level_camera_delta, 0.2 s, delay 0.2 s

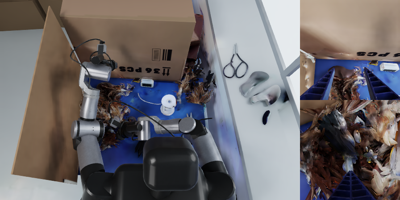R -215 1238 373, -71 68 18, 32 9 94, 0. L -233 966 684, 1 70 71, 100 0 -1, 59. Camera 1275, 0 90 43, 100 0 0

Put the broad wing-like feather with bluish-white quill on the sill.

R502494499500500499500 L500500500500500500501
